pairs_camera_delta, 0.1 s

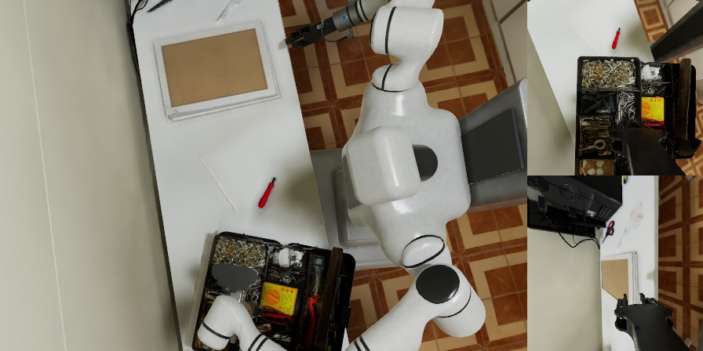R 86 -386 1286, -83 26 49, 52 2 86, 36. L -32 328 1114, 14 18 97, 98 14 -17, 6. Camera 1301, 0 -15 -99

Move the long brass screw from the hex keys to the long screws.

R: position x=+0 y=+0 z=+0 rotation rx=+0.0 ry=+0.0 rz=-0.1 grip=+1 | L: position x=+1 y=+1 z=+1 rotation rx=-0.1 ry=+0.0 rz=-0.1 grip=-6
